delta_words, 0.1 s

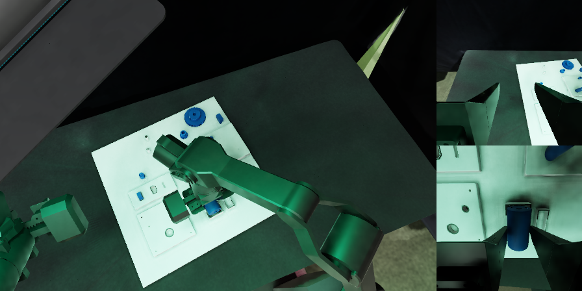R -39 704 192, 0 100 -1, 88 0 47, 28. L -314 475 115, -27 66 70, 93 -1 36, 50. Camera 757, -2 90 43, 100 2 0

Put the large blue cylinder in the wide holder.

R left 1 down 3 tipaway 0 close 28 L right 0 close 1
